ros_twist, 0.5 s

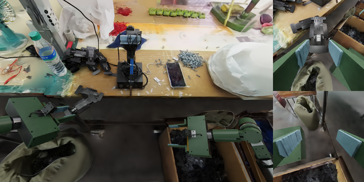R 383 -233 661, 17 77 -62, 97 -23 -2, 80. L 458 192 800, 46 -47 -75, -74 -67 -3, 43. Camera 262 -39 1267, 52 -6 -85, -6 -100 4

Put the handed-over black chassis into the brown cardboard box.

right_twist: {linear: {x: 0.064, y: 0.184, z: 0.103}, angular: {x: 0.04, y: -0.01, z: 0.42}}
right_gripper: {position: 0.080}
left_twist: {linear: {x: -0.051, y: -0.228, z: -0.089}, angular: {x: -0.02, y: 0.04, z: -1.06}}
left_gripper: {position: 0.015}
